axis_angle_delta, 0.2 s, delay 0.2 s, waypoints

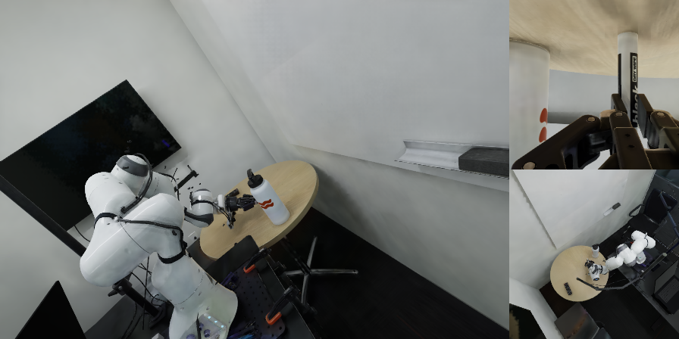R 338 499 67, 86 -31 -41, 34 94 -2, 16. Camera 246 -612 647, 13 92 -36, 78 -32 -53

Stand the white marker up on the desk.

gripper: 4.2
